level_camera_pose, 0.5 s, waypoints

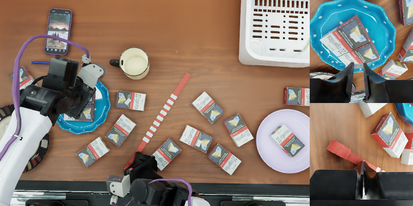R -76 825 -107, -64 67 38, -1 -50 86, 0. L -250 764 49, 5 99 14, 85 4 -53, 19. Camera 844, -2 100 8, 100 2 0
R481706223436567538499450586000 L438691262505599514585504447019

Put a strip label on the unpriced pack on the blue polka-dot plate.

R481706223435566538499450587001 L437698260502600505584501446006
